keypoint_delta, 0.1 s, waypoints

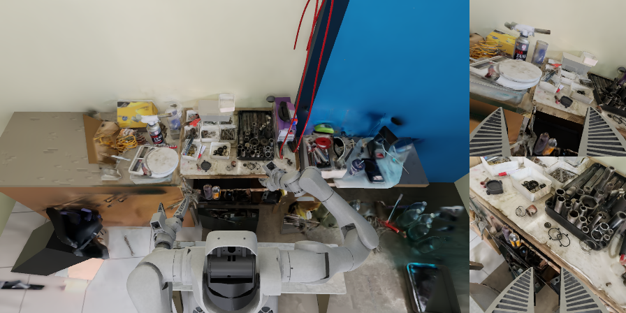R 148 1236 635, -26 83 50, 77 -13 62, 36. L -270 1169 479, 0 39 92, 94 -30 13, 119. Camera 1354, 0 85 52, 100 0 0

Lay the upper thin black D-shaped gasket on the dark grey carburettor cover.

R488508534513509483488513474
